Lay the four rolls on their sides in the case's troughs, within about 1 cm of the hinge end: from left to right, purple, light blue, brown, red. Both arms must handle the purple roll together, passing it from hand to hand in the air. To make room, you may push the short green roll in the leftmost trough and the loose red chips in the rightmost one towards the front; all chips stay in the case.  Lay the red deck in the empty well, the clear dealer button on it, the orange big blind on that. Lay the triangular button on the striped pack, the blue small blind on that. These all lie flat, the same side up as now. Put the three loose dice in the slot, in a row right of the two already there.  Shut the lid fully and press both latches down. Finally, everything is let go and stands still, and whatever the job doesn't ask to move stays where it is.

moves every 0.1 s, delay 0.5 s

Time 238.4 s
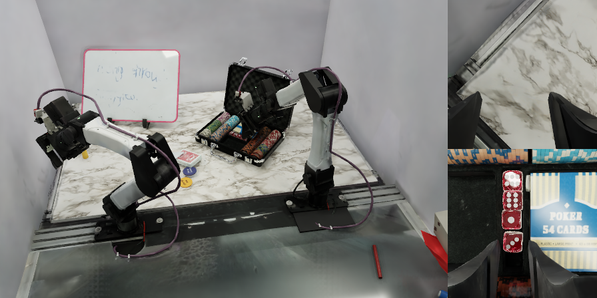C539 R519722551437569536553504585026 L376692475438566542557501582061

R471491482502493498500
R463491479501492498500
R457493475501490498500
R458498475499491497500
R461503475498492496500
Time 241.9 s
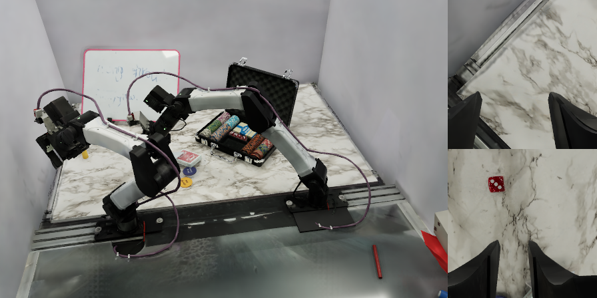C539 R437713508437578493487499599026 L376692475438566542557501582061

R495503485498494498500
R497504486498494498500
R498503487498495498500
R501503487498495498500
R501501488499496499500
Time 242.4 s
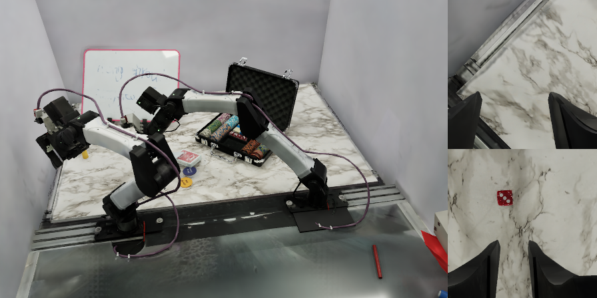C539 R433714505439579491484499599026 L376692475438566542557501582061

R500501488499496500500
R500500488499496500500
R500500489499496500500
R501501492499497500500
R502501497
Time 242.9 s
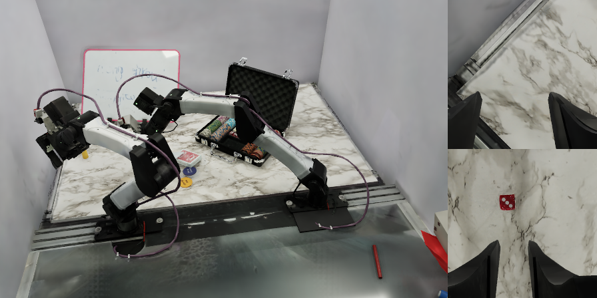C539 R432714505441580490483500598026 L376692475438566542557501582061

R502500501
R500495503
R499494503
R499494503
R499494503
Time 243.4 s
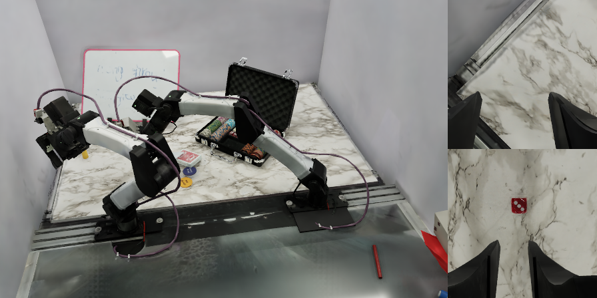C539 R432715501442580487479501598026 L376692475438566542557501582061

R499494503
R499494503
R499494503
R499494502
R499494502
R499494501
R499495501
R499496500
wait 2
R500502501
R500502501
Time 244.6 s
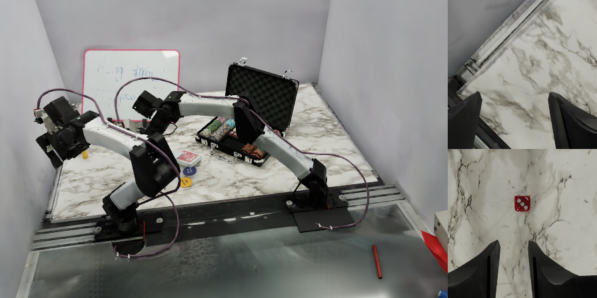C539 R433715501442580486478501598026 L376692475438566542557501582061

R492511501499501503512
R485519500499501506512
R484520500498501506509
R483519500498501507500
R482513501498501508500
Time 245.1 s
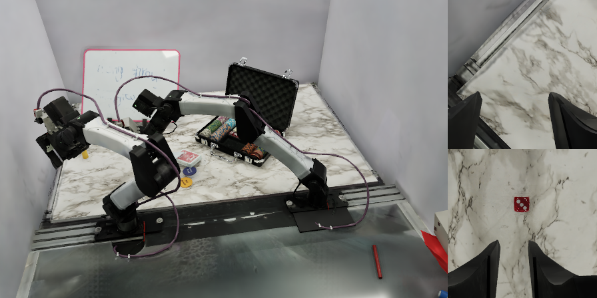C539 R432714501441580486478501598026 L376692475438566542557501582061

R484518500497501507500
R489515499497501504500
R490514499497501503500
R492515499498501502500
R494520498
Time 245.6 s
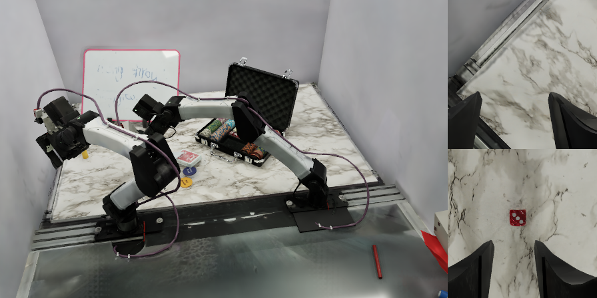C539 R429719501437577487478499598037 L376692475438566542557501582061

R497522498
R499525498497501498500
R500527498497501498500
R501529498497501497500
R501526498497501497500
